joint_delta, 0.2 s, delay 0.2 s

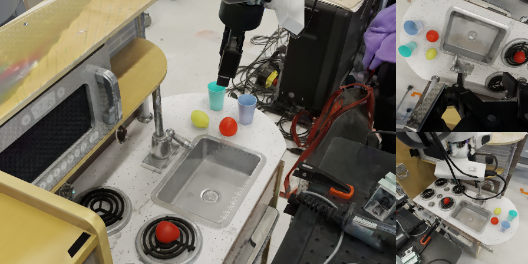R joints 4 17 -22 -128 23 153 -58, 556 -172 287, 17 3 -99, -38 93 -3, 66. Camera 212 517 816, 38 -65 -66, -86 -51 0

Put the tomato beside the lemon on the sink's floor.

R366741552747504421326499
